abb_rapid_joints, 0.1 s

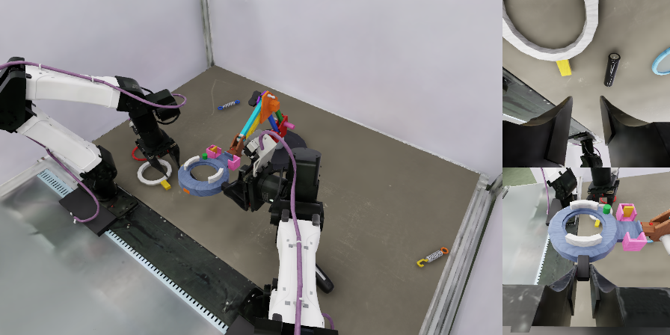R joints 28 43 29 -10 -63 -15, 117 -77 209, -6 98 -19, 99 3 -15, 16. L joints -26 63 37 -56 1 -99, 153 189 70, 11 -9 -99, 95 -28 13, 38. Camera -230 -399 776, 54 42 -73, 60 -80 -1
T_ROB_R: MoveAbsJ [27.8,43.1,29.0,-10.2,-62.8,-14.5], vmax, fine, tool0;
T_ROB_R: g_MoveTo 16.1;
T_ROB_L: MoveAbsJ [-25.5,63.1,37.5,-56.2,1.2,-99.1], vmax, fine, tool0;
T_ROB_L: g_MoveTo 38.5;

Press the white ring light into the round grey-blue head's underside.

T_ROB_R: g_MoveTo 0.0;
T_ROB_L: MoveAbsJ [-25.9,64.9,37.3,-61.8,-0.6,-102.5], vmax, fine, tool0;
T_ROB_L: g_MoveTo 38.7;
